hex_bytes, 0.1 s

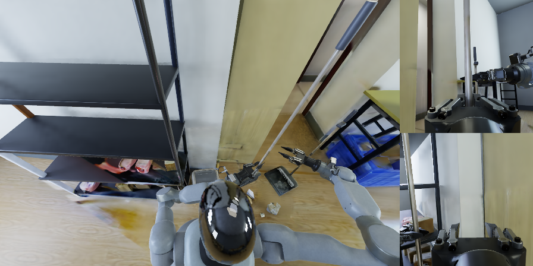R 485 756 506, -82 5 57, 58 3 82, 48. L 367 795 447, 86 -20 46, 47 2 -88, 12. Camera 1491, -1 76 65, 100 1 0

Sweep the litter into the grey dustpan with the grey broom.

86475384B8518307E7804800800800800800800FFF
